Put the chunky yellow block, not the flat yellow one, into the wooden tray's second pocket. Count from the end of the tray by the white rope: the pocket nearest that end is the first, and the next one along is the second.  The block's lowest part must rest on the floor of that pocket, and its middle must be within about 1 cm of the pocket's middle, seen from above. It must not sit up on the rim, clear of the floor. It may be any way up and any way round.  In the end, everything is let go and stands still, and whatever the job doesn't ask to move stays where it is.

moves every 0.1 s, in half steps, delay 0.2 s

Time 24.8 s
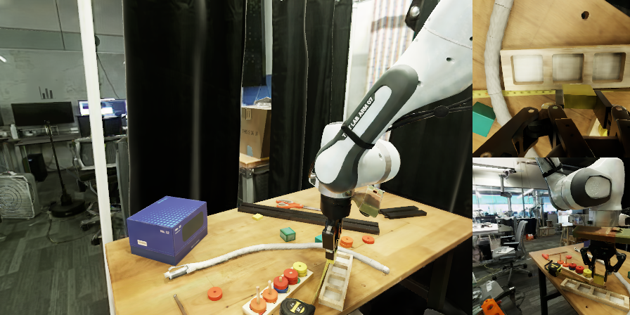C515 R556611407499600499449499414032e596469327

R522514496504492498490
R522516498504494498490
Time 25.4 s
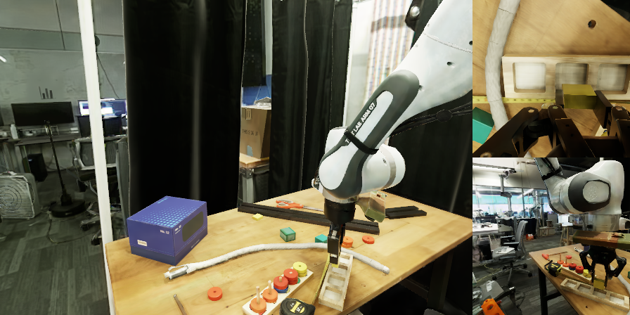C515 R559613406499600500452499412032e596469328

R510500499
R510500499
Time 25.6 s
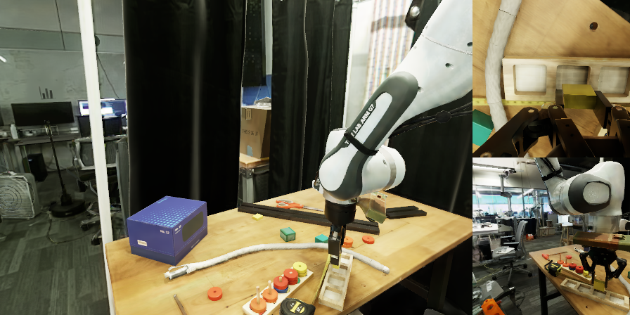C515 R559614406500600499453499412032e596470328

R510500499
R510500499
R508498497
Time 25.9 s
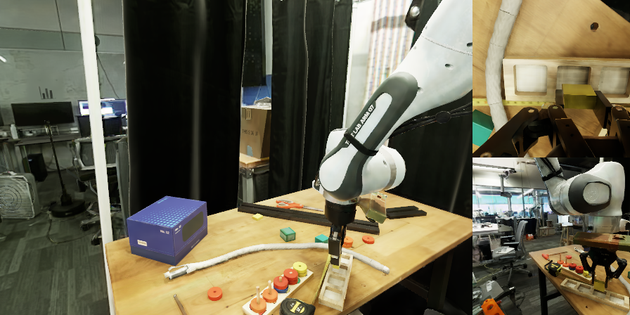C515 R559614406500600500453499412032e596470329

R504498496
R500496496
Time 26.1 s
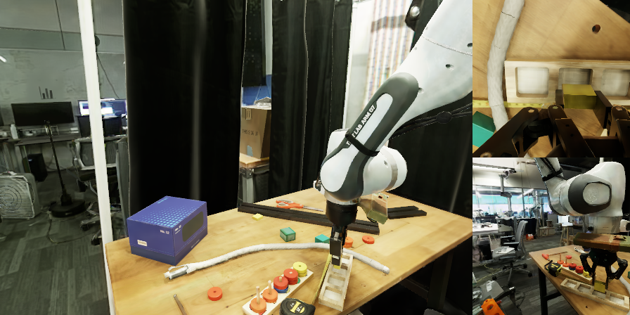C515 R560614406500600500453500412032e596470329

R498494498
R496494498
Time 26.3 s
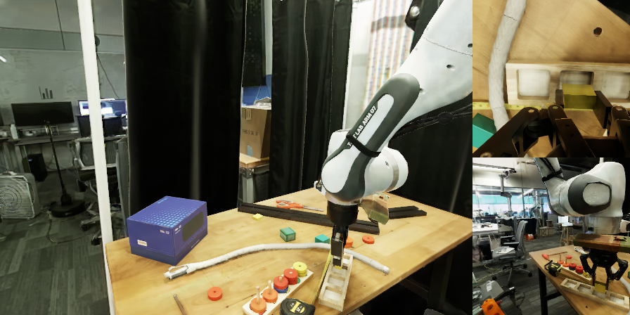C515 R561615406500600500453500412032e596470329

R498494498
R498496498
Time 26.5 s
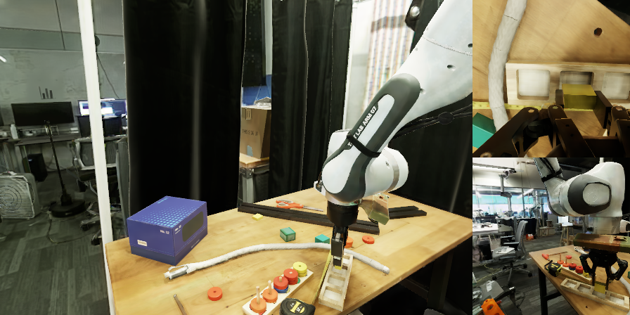C515 R561615406500600500454500411032e596469328

hold
hold
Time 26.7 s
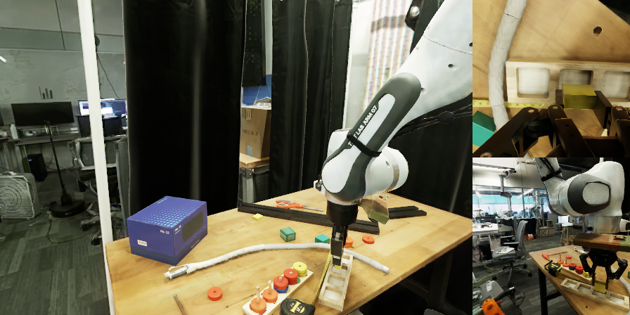C515 R560614406500600501454500411032e596469328

hold
hold
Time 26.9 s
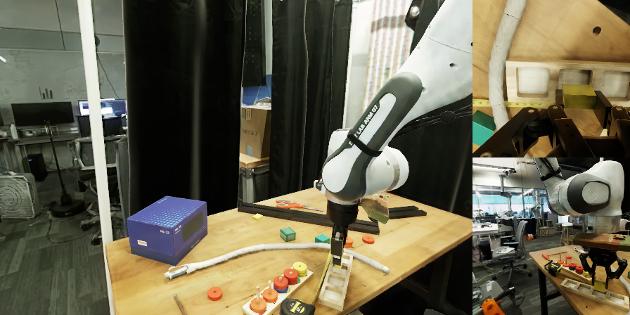C515 R560614406500600501454500411032e596469328

hold
R500504504502502500490
R501506508
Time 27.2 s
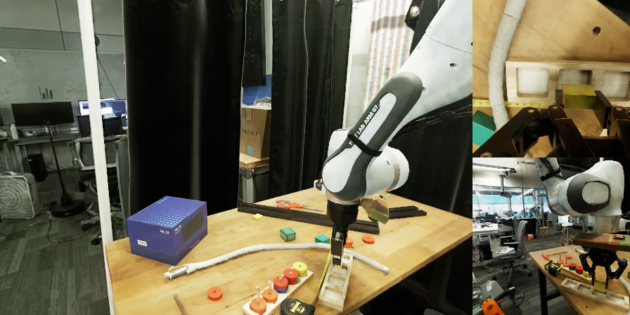C515 R560614406500600501454500411032e596469328

R501510508
R502512506
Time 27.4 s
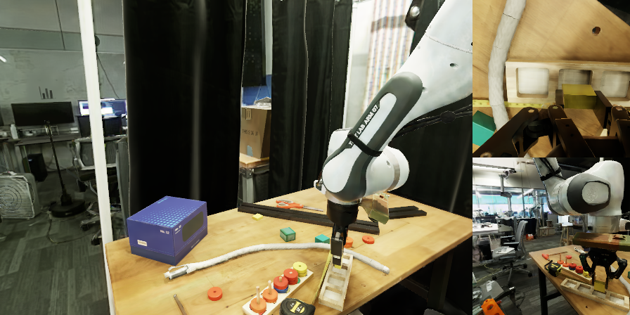C515 R560614406500600501454500411032e596469328

R500516504
R500518502
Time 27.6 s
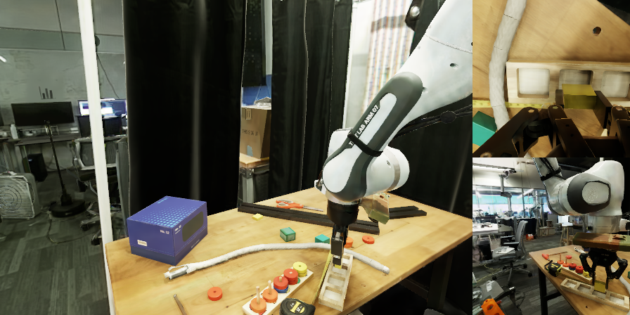C515 R561614406500600501453501412032e596469328

R500520502500500500490
R500522502
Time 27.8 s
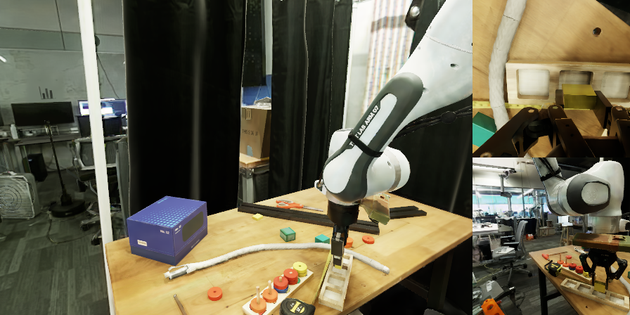C515 R561614406500600501453501412032e596469328

R500524504
R498524506
